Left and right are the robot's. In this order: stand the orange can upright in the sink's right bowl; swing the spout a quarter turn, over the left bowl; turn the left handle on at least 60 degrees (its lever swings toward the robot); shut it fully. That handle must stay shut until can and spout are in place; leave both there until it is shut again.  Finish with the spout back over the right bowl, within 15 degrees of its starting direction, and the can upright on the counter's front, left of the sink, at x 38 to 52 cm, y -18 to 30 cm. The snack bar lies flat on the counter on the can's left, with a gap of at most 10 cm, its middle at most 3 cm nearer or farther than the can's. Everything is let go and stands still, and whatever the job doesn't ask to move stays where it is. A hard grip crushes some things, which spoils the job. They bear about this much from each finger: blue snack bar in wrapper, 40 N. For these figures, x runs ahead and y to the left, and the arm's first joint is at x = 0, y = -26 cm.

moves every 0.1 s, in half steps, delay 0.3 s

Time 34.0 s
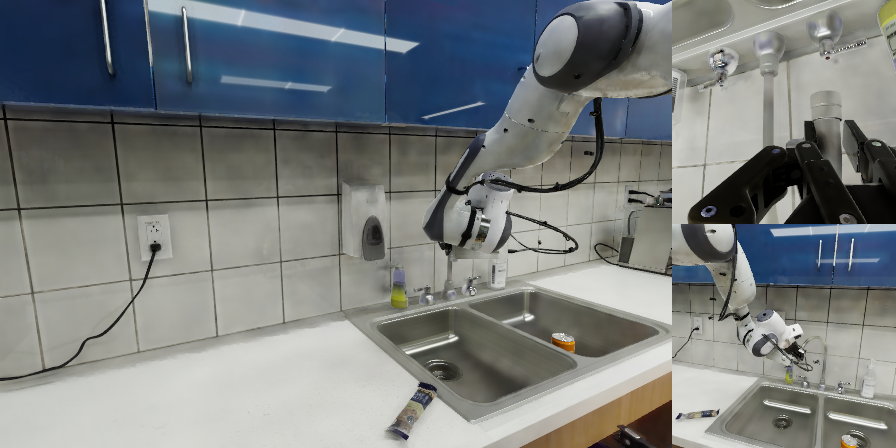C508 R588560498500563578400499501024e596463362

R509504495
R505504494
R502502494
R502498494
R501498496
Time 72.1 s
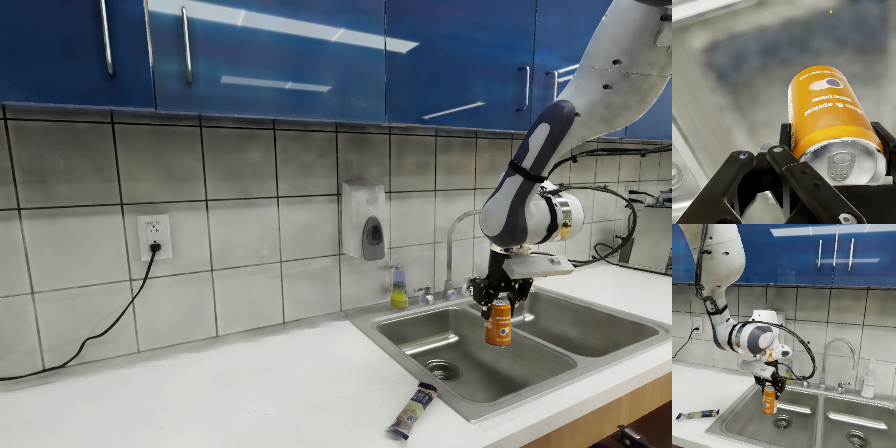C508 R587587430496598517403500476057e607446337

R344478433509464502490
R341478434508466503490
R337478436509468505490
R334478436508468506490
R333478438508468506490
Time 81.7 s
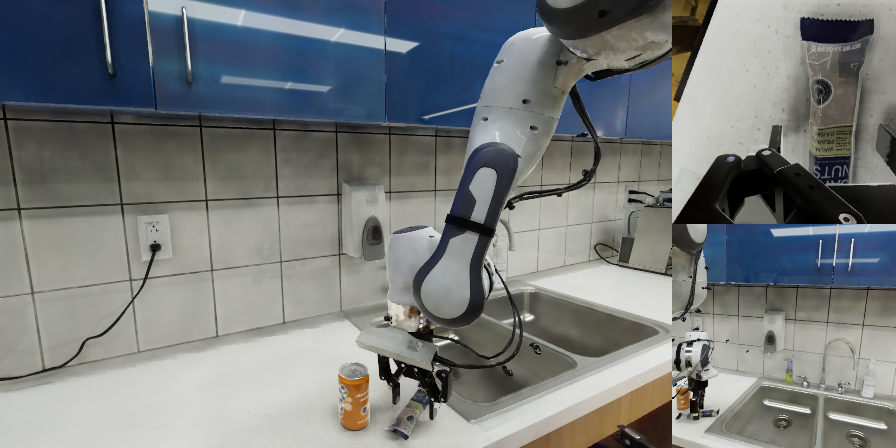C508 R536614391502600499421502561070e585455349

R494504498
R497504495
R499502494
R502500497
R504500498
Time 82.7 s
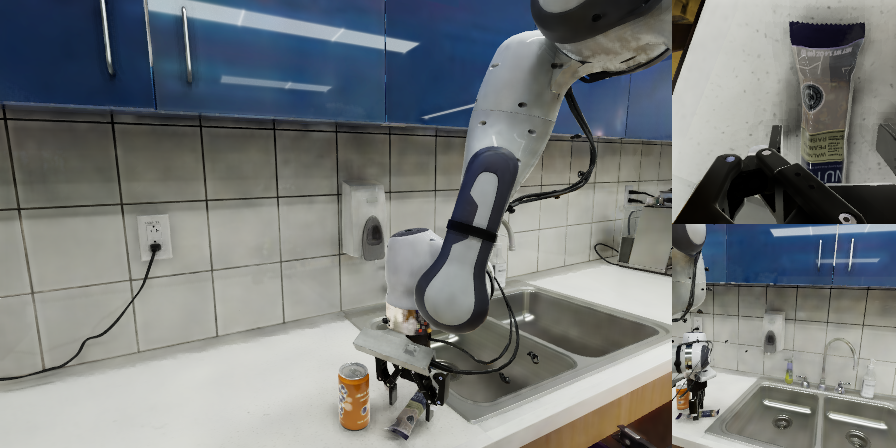C508 R535614392501600501421500562070e584456349

R500496500500498500460
R500496500500498500460
R500496500500498500460
R500496500500498500460
R500498500500498500460
R500498500500498500462
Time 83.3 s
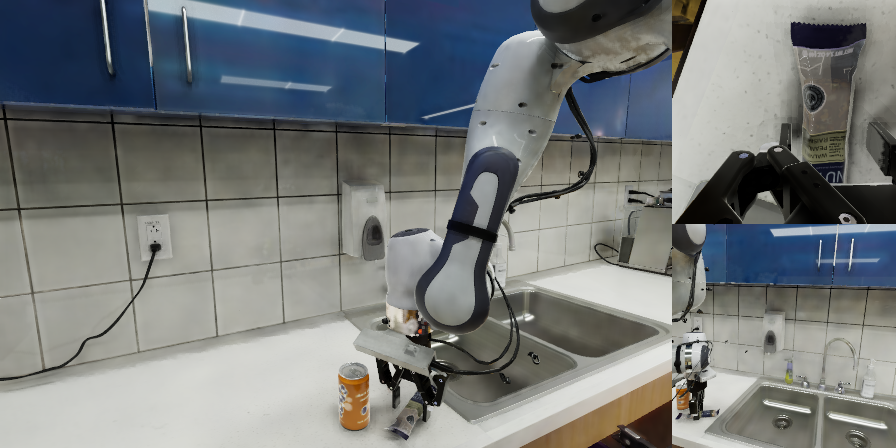C508 R535614392501600501421500562047e584456349

R500498500500498500472
R501498498500500500474
R501498498500500500474
R501498498500500500474
hold
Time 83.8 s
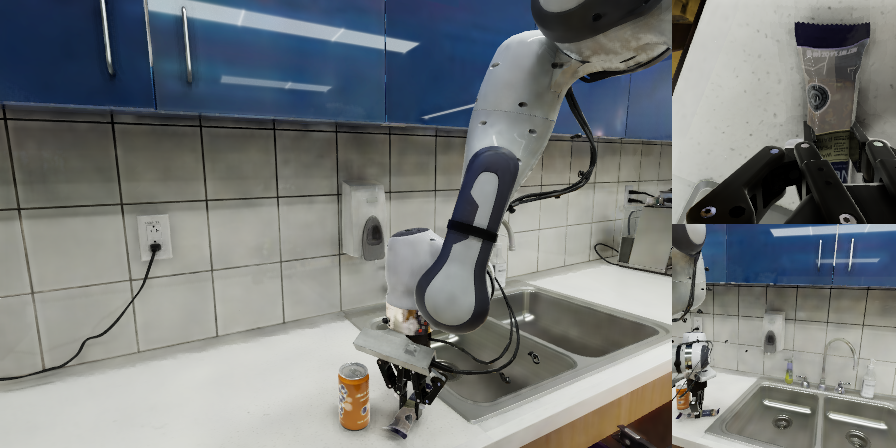C508 R535614391501600502421500561026e585455348

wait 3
R502464501500498500490
R502426501500494500490
R504376501498484499490
R510338497499474494490
R494320488499464494490
R479316478502458494490
R432358460501454496490
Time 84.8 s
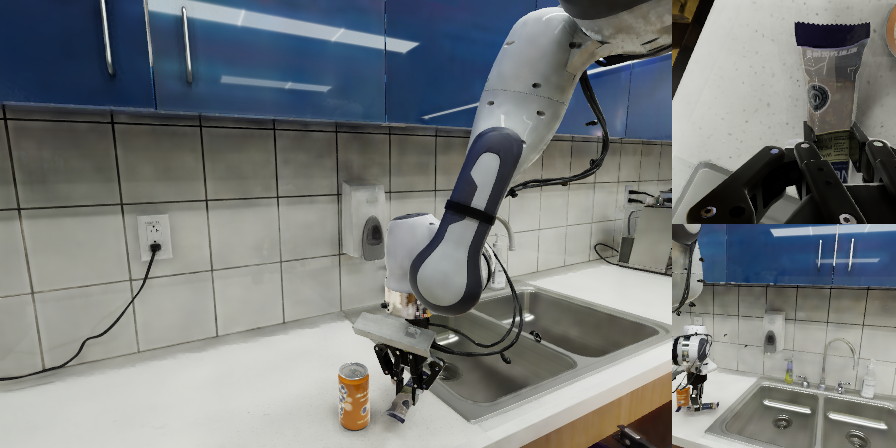C508 R533602393499600501417498555026e588450340

R391400448501452496490
R352446442497454498490
R328478441493456499490
R319500449491456498490
R314514456491458498490
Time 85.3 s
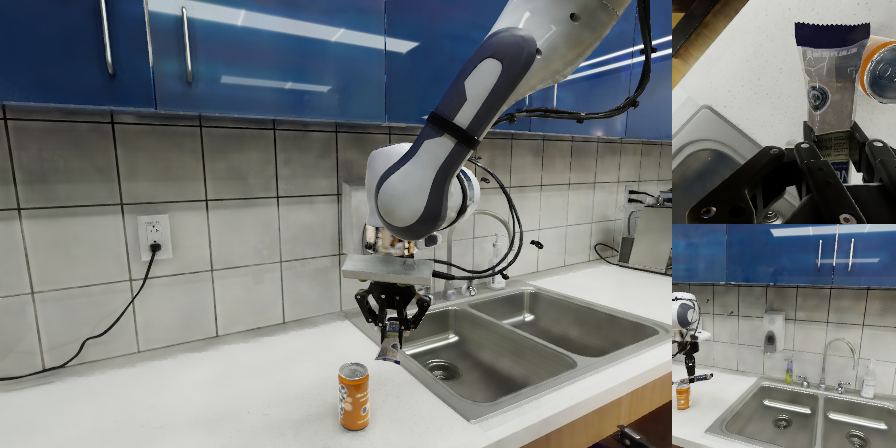C508 R517575386500600506403499525026e589442322

R324556461488462499490
R338594467488464499490
R379640479490472497490
R415674495490480497490
R441674504491486498490
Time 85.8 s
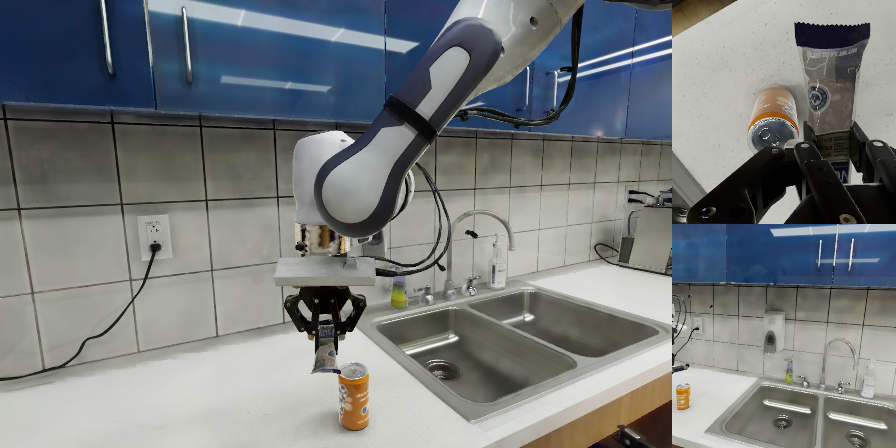C508 R491577376499600506400499497026e581447331

R454662507494490501490
R463624509497496500490
R467592507
R471566508
R474554507
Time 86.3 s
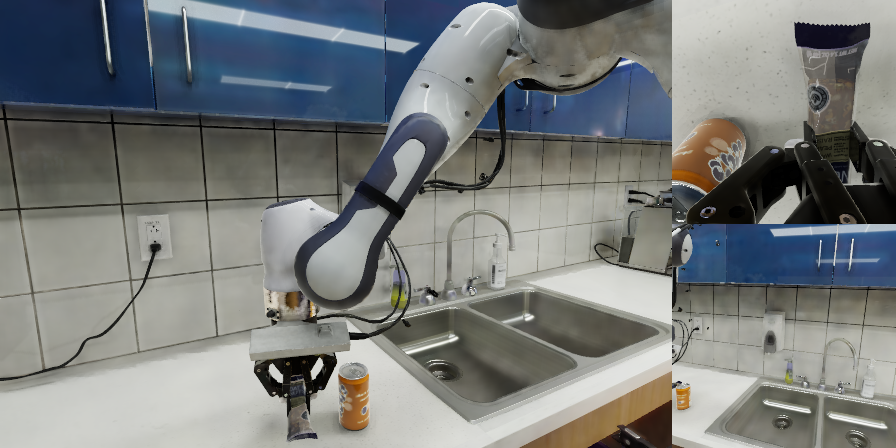C508 R483605374500600501401501483026e569461347

R478540508
R481532505
R482524506
R483520505
R485520506
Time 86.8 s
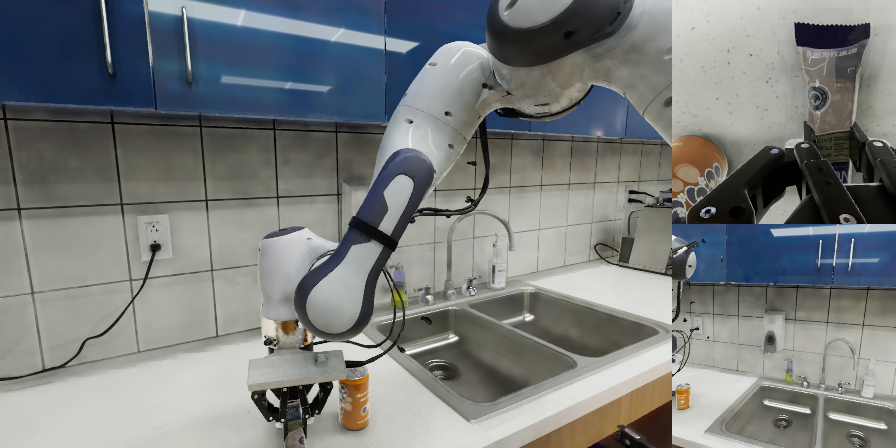C508 R481610374500600501401501483026e565467351

R486520505
R488520503
R489516501
R494508501
hold
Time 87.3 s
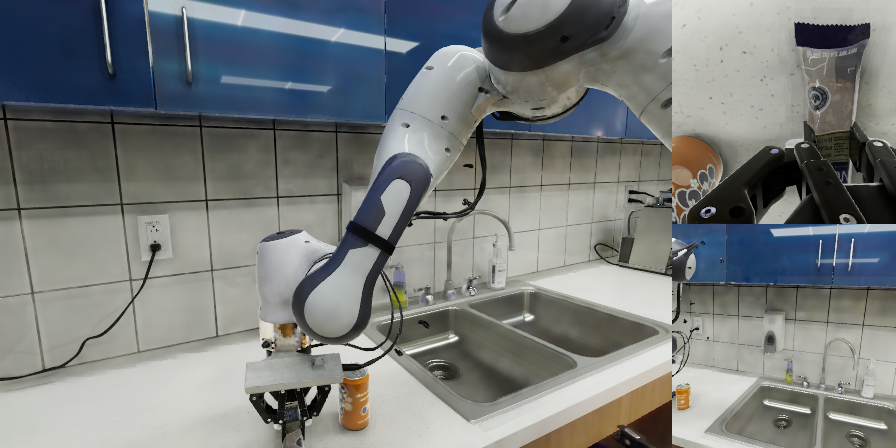C508 R480612375500600502401501484026e564468351

hold
R502496501
R503496500
R503496500
R503496500
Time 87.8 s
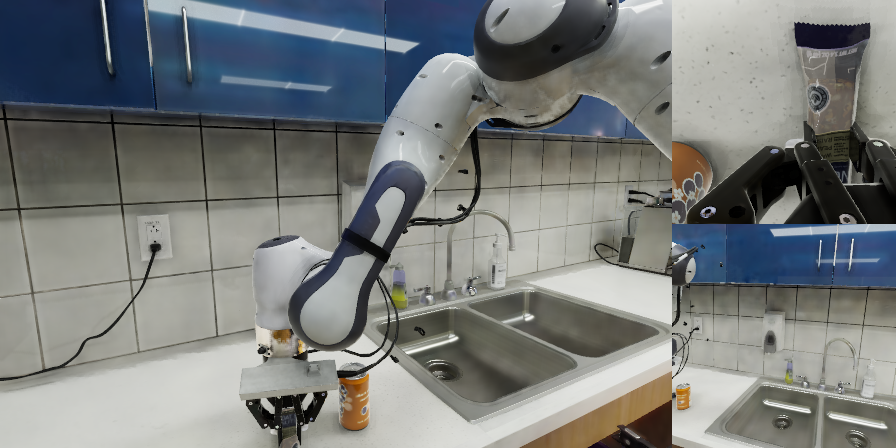C508 R479614375500600502401501485026e562469351

R503496500
R503496500
R503496500
R503496500
R503496500
R503496500
R504498498
R504498498
R504498498
R504500498
R504500498500498500533
R504500498500498500533
R504500498500498500533
R503500500499498502525
R500500500499498502516
R500500500499500502506
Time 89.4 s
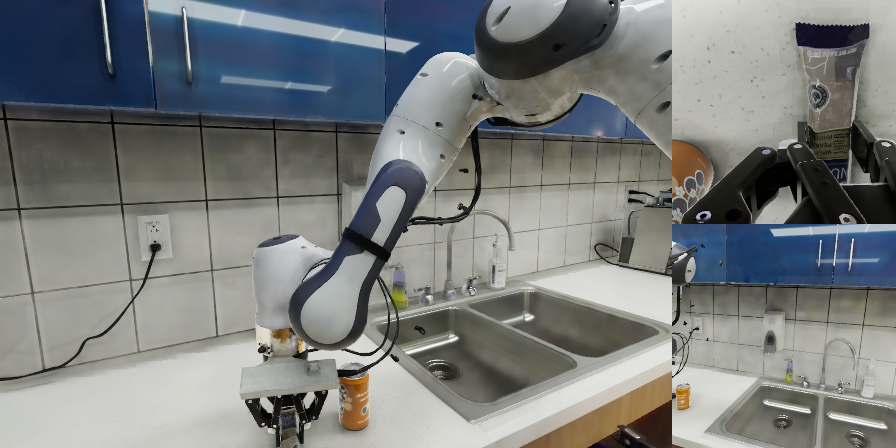C508 R479613375500600502401501485043e562469351

hold
hold
hold
hold
hold
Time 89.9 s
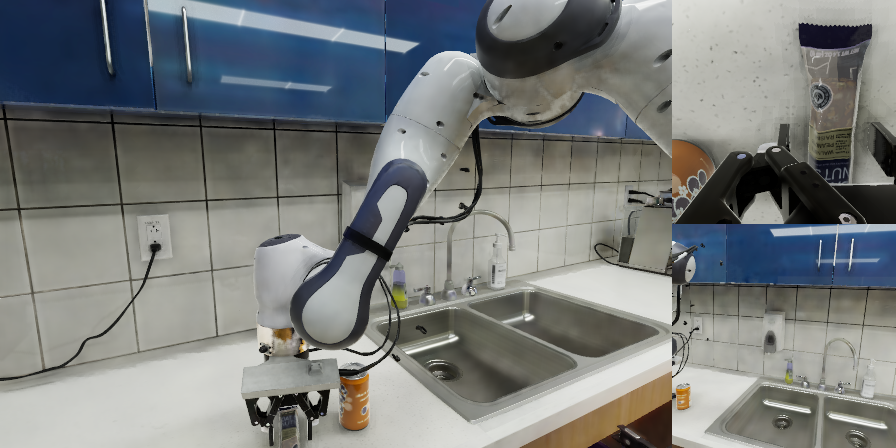C508 R480613375500600502401500485058e563469351

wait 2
R498462499
R498424499
R503374500498500499528
R511340499499500494528
R518334496501500493526
R522344494502500491516
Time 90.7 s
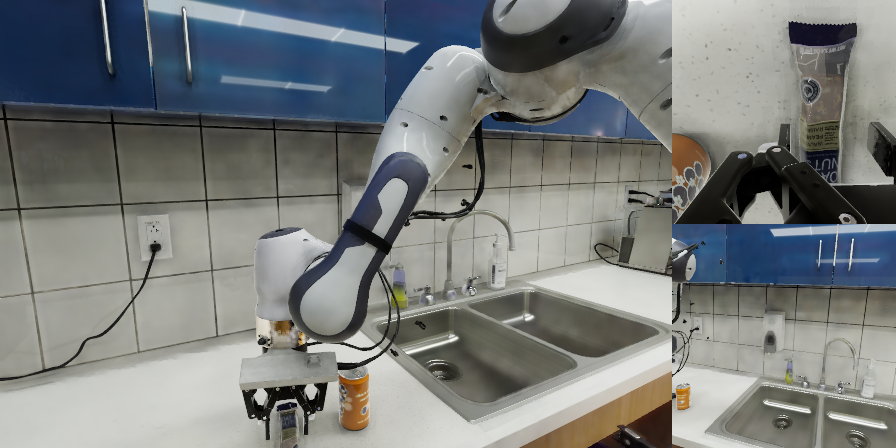C508 R477606375497600501401497484061e566465349

R523378493501500493507
R522406492501500493500
R519446492499500494500
R516474492497502495500
R512492494497502495500
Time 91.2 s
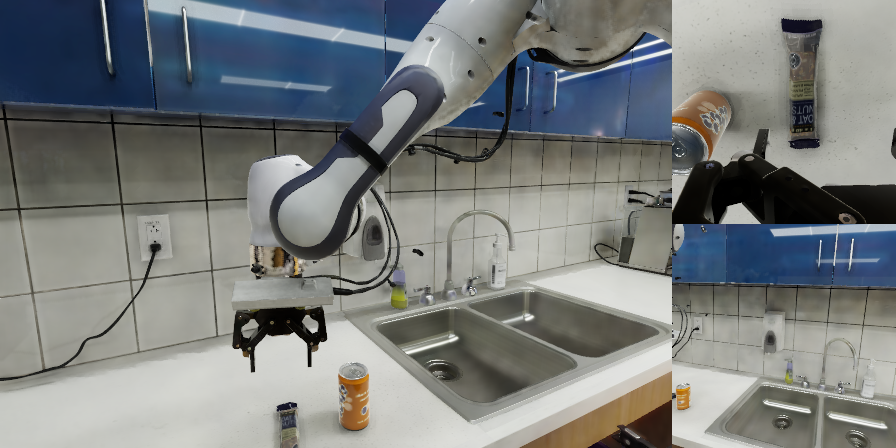C508 R477579376498600503401498484087e574453339

R509498495495502496500
R507498495495502496500
R504496495
R502496497
R498494499
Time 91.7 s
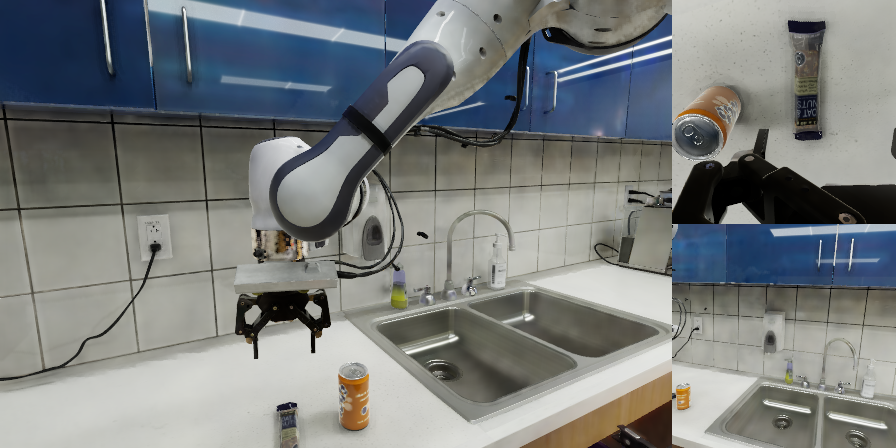C508 R479576375499600503401499484087e576451336

R497494500
R496494502
R496496502
hold
hold
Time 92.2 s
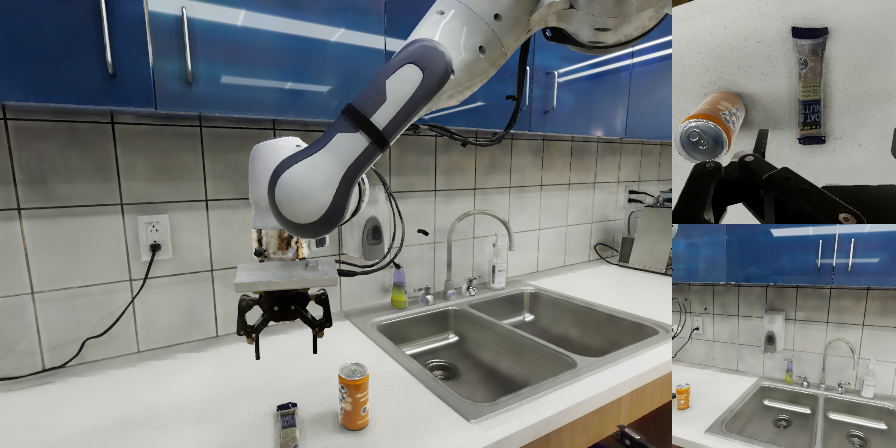C508 R480576375500600501401500485087e576451336

hold
hold
hold
hold
hold
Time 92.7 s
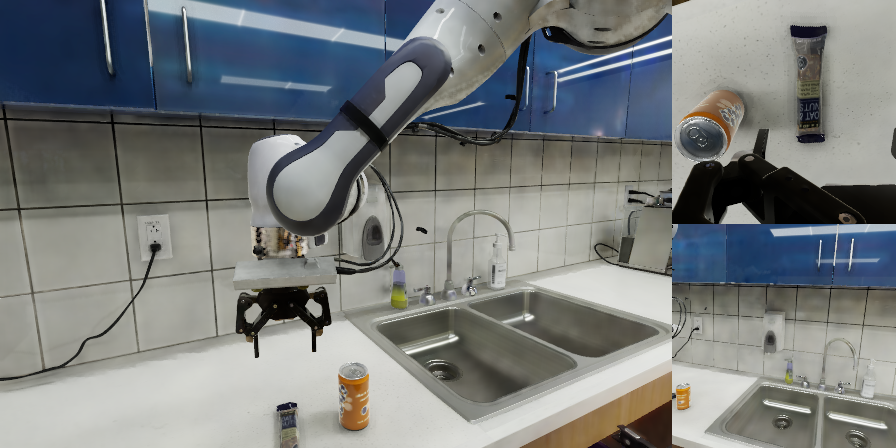C508 R479575375500600502401500485087e576451336

hold
hold
hold
hold
hold
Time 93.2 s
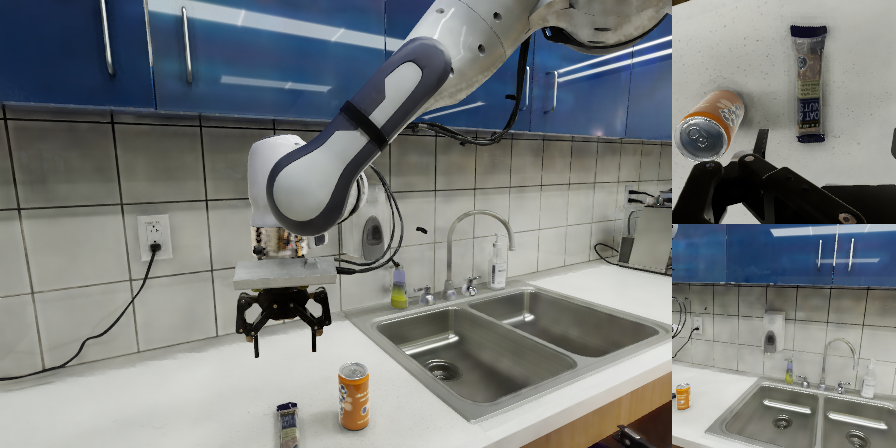C508 R479575375500600502401500485087e576451336

hold
hold
hold
hold
hold
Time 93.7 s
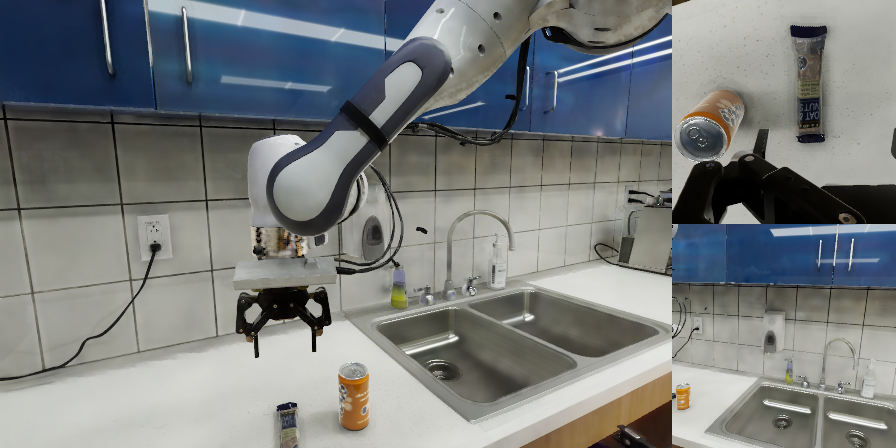C508 R479575375500600502401500485087e576451336

done
